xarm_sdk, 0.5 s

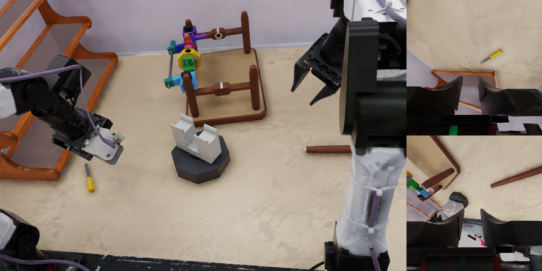R 355 -244 166, 23 31 -92, -50 -78 -39, 42. L 262 242 121, 31 -6 -95, -87 38 -31, 40. Camera -250 -196 701, 65 21 -73, 14 -98 -16
right.set_servo_cartesian([355.4, -243.7, 165.8, -157.2, -1.5, -33.2])
right.set_gripper_position(399)
left.set_servo_cartesian([262.4, 241.8, 121.4, -161.9, 3.9, -112.3])
left.set_gripper_position(385)

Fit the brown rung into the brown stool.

right.set_servo_cartesian([350.9, -271.3, 122.7, -171.5, -0.6, -57.1])
right.set_gripper_position(400)
left.set_servo_cartesian([212.3, 258.7, 61.7, -178.5, 9.1, -135.9])
left.set_gripper_position(382)
